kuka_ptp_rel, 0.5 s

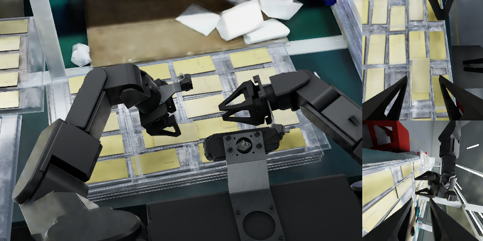R joints -38 31 46 -75 57 4 -64, 472 -77 133, -2 96 -26, 0 26 97, 34. L joints 49 -13 -41 57 44 -66 -64, 503 34 85, 0 -54 -84, -100 0 0, 66. Camera -355 150 1170, 62 -10 -78, -16 -99 0

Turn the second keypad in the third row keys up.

R: PTP_REL {A1 -0.08, A2 -0.12, A3 0.08, A4 0.11, A5 -0.04, A6 -0.03, A7 -0.06}
R: GRIP(35.8)
L: PTP_REL {A1 0.93, A2 2.55, A3 0.26, A4 -5.42, A5 -9.27, A6 -2.05, A7 8.75}
L: GRIP(66.7)
